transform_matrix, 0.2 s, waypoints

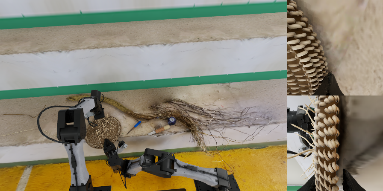R 284 264 5, 90 44 -1, 0 -2 -100, 26. L 484 327 13, 27 7 -96, 92 27 28, 0. Camera -112 31 846, 67 -3 -74, -7 -100 -3
right matrix: 0.437 -0.003 0.900 0.284 -0.899 -0.021 0.437 0.264 0.018 -1.000 -0.012 0.005; gripper: 0.026
left matrix: -0.277 0.922 0.270 0.484 0.961 0.267 0.074 0.327 -0.004 0.280 -0.960 0.013; gripper: 0.000

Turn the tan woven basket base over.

right matrix: 0.437 -0.004 0.899 0.284 -0.899 -0.023 0.437 0.264 0.019 -1.000 -0.013 0.009; gripper: 0.000
left matrix: -0.254 0.928 0.272 0.487 0.967 0.242 0.076 0.327 0.005 0.283 -0.959 0.037
